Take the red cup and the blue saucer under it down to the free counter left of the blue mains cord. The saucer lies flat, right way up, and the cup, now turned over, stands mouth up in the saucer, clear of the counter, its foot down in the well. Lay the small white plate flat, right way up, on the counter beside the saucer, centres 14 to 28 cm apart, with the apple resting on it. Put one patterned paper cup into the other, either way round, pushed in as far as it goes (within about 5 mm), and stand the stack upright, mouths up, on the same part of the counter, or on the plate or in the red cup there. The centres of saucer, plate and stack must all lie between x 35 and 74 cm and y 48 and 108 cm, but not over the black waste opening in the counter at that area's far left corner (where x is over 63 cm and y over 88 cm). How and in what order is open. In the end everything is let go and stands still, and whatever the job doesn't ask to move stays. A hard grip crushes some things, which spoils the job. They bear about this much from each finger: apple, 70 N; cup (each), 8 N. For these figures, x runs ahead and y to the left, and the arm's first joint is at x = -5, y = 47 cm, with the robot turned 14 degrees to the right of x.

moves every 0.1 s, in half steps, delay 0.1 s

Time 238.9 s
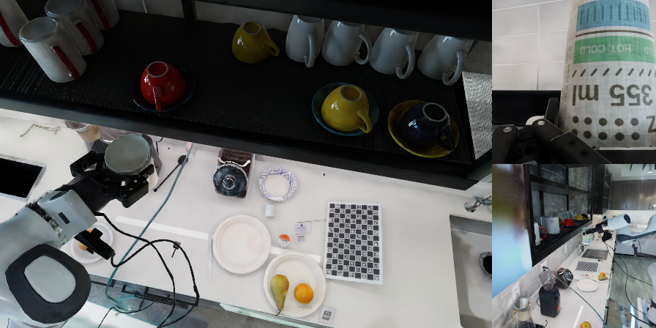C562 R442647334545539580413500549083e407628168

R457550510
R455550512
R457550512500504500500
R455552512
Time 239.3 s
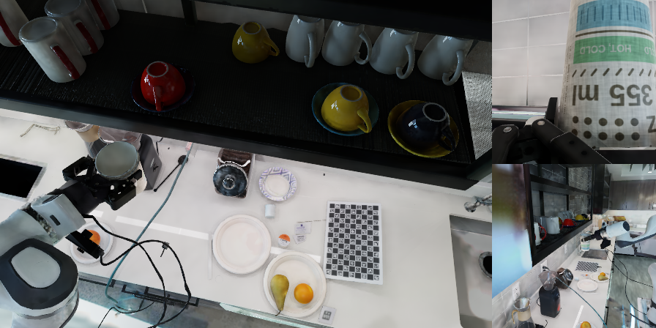C562 R432658336546540580413500550083e404626171

R455550512
R457550512
R459550512
R455550512
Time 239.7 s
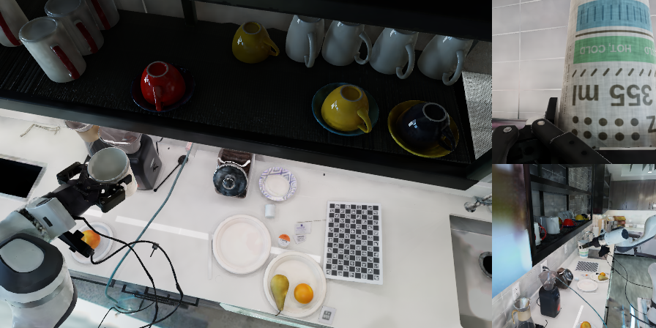C562 R422670339546540579414500551083e401623177

R455550512500504498500
R455548512
R454548513
R456550514
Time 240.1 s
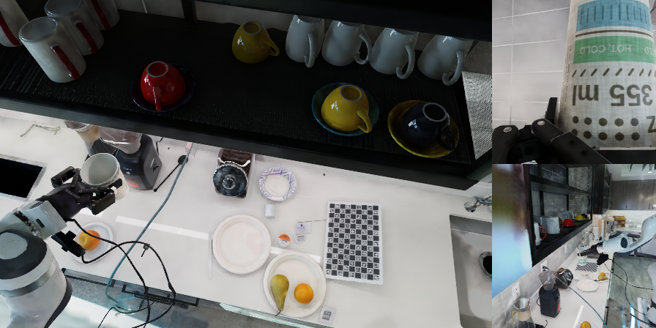C562 R412680342548540578414500552083e399621183

R457550512
R455550512
R454550513502504500500
R456550514
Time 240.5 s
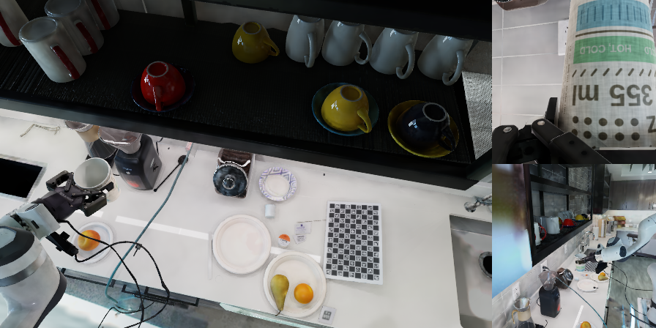C562 R404690344548540578415500552083e396619190

R454550513
R457548512
R456548514
R454550513
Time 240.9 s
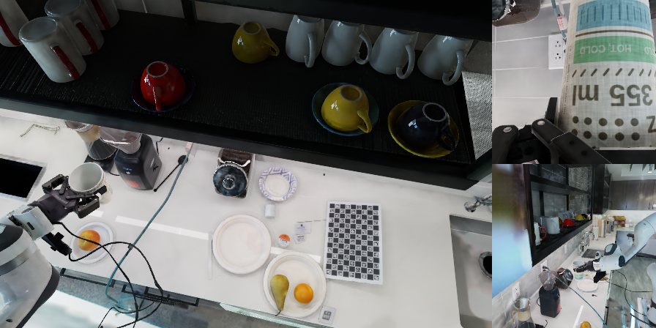C562 R393702346548540578415500553083e390618200

R454550515500502498500
R456550514
R456548514
R454550513500504500500
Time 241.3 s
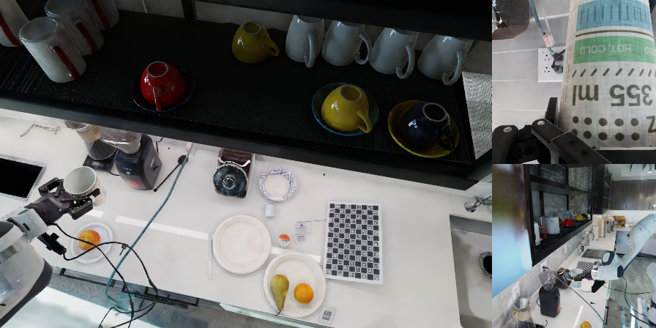C562 R384712349549539578415500553083e384618209

R456550514
R454550515
R456550514
R456550514
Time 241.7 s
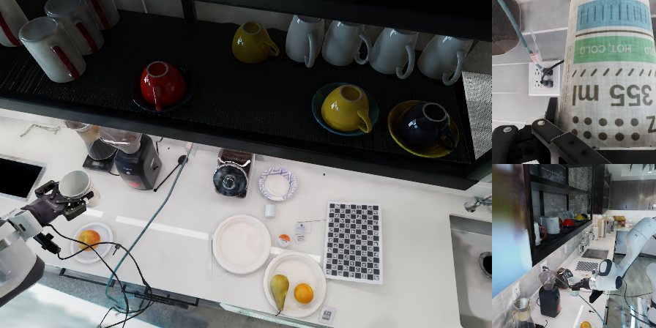C562 R374724352550540577416500554083e375620221

R454550513
R454550513500504500500
R454550513
R454548513
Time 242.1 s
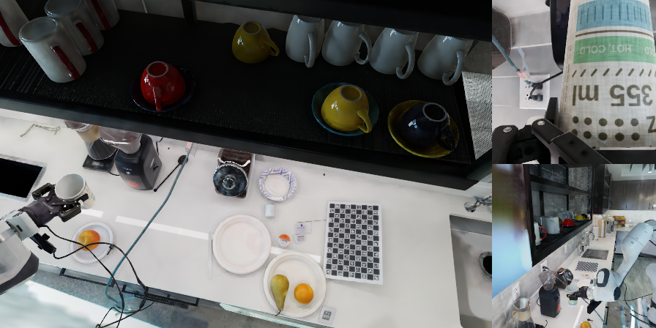C562 R364734354551540576417500555083e366625230

R456550514
R456550514
R454550513502504498500
R454552513
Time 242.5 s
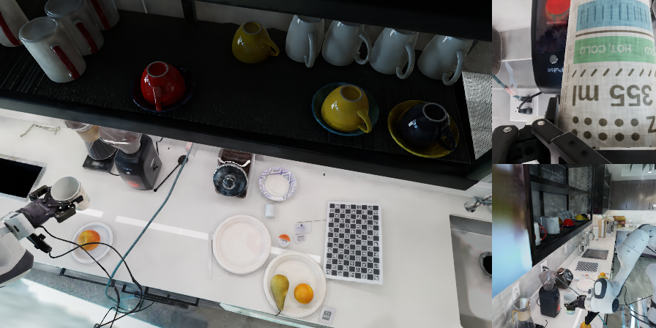C562 R354745357551539576417500556083e357631238

R454552513
R456550514
R458548514
R454552513500502500500
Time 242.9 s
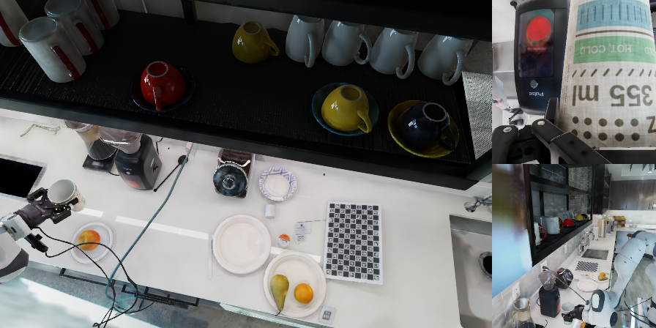C562 R346755359552539576417500556083e350638244

R454552513
R464556515
R475562514500504500500
R485550511
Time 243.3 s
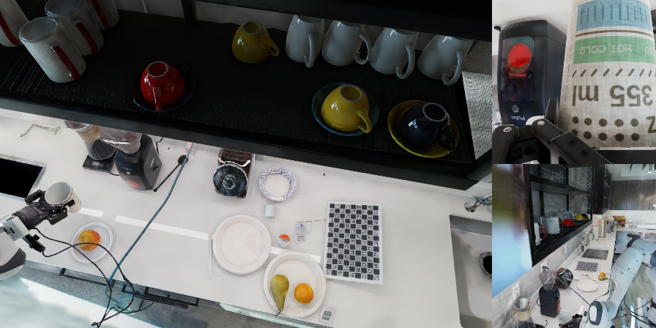C562 R337766362552539576418500557083e343647250

R493542509
R503536506
R508540505
R504528504
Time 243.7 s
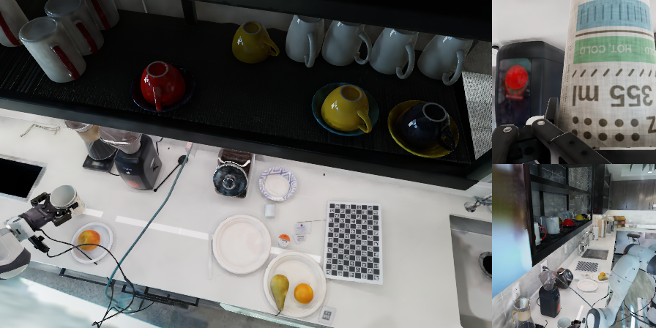C562 R336775363553539575418500558083e339654254

R500516504
R500516500
R500522500
R500520502
